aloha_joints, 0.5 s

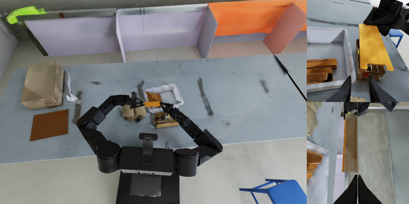R joints -31 39 47 -106 41 8 -6, 467 -66 233, 61 79 -1, 0 1 100, 1. L joints 55 -40 -63 77 76 -51 -26, 467 82 213, 6 -94 -33, -98 -13 18, 25. Camera -170 -38 1333, 51 3 -86, 6 -100 1
[0.960, -0.699, -1.105, 1.338, 1.321, -0.895, -0.462, 0.25, -0.544, 0.685, 0.821, -1.842, 0.716, 0.140, -0.105, 0.01]

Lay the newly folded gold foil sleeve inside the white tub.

[0.984, -0.735, -1.099, 1.375, 1.382, -0.882, -0.506, 0.38, -0.544, 0.685, 0.821, -1.842, 0.716, 0.139, -0.105, 0.00]
